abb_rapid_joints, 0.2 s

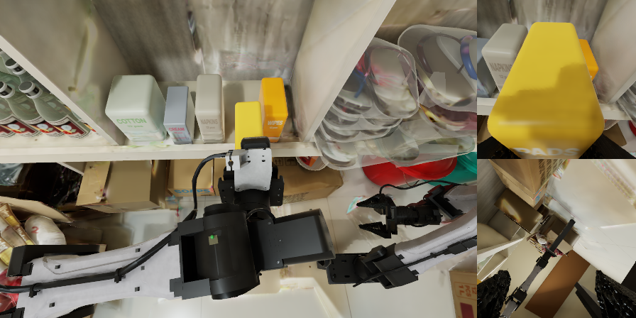R joints -56 131 55 -75 -35 -23, 153 -420 316, 8 91 -41, -78 -20 -59, 82. L joints -82 115 127 -75 -64 -67, 216 -27 667, 92 -6 -38, -2 -99 11, 41. Camera 51 6 1038, 40 -2 -92, -3 -100 1
T_ROB_R: MoveAbsJ [-55.8,130.9,55.5,-74.7,-35.3,-22.8], vmax, fine, tool0;
T_ROB_R: g_MoveTo 81.6;
T_ROB_L: MoveAbsJ [-81.6,114.9,127.5,-75.2,-64.3,-67.2], vmax, fine, tool0;
T_ROB_L: g_MoveTo 41.4;

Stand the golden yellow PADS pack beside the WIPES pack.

T_ROB_R: g_MoveTo 82.2;
T_ROB_L: MoveAbsJ [-81.1,117.1,126.5,-78.5,-67.3,-66.4], vmax, fine, tool0;
T_ROB_L: g_MoveTo 0.0;
